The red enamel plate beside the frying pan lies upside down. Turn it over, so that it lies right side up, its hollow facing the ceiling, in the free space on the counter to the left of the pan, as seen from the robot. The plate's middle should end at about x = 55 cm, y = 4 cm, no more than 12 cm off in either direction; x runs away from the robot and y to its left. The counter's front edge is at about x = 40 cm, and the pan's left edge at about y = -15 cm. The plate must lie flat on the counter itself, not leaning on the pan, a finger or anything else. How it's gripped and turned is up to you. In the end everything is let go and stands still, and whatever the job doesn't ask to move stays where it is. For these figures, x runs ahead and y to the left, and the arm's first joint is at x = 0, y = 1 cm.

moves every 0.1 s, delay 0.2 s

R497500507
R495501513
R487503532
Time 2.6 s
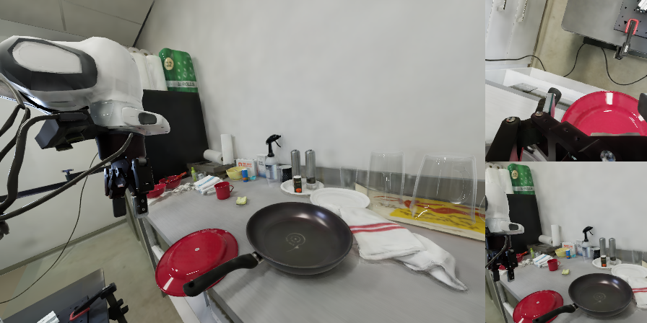C512 R443538323500595470413515547084e341447283

R480506549500500498500
R471512567499500496500
R465517577498500493500
R462525580498499489500
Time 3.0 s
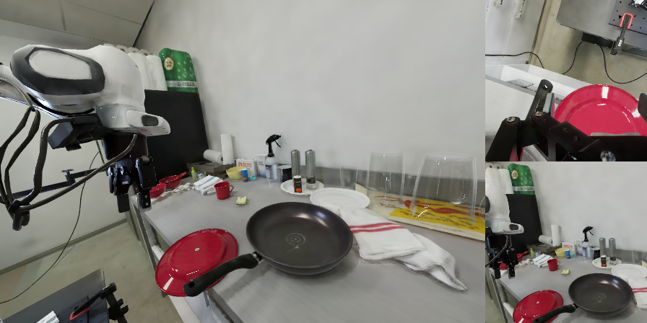C512 R437539336503595469412518545084e342446285

R460531579497499486500
R460539573497498482500
R460545567496497479500
R465551557495496475500
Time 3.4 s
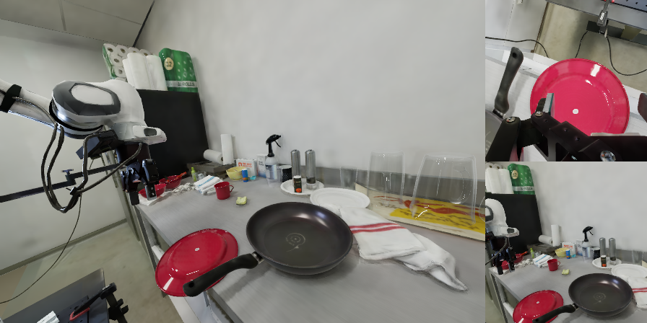C512 R427546357515593466414529541084e345445290

R469555549493494471500
R475559540493493468500
R478562534493492467500
R485565526494491467500
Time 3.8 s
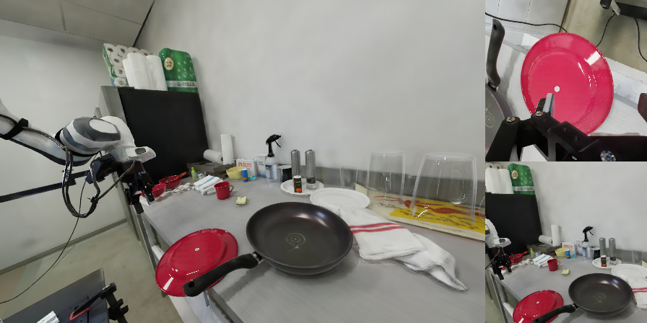C512 R415563373547579461426560531084e352443305

R491567519494490467500
R504565508493490467500
R513563504493490468500
R524557499494490472500
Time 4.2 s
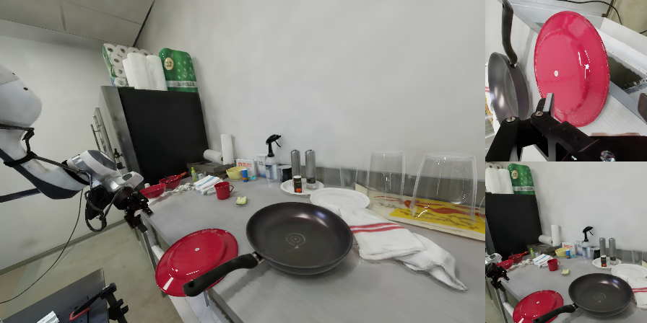C512 R412578375573557463446582519084e363447324

R533551495495490475500
R537538492497492481500
R538525491498493486500
R530512495500495490500
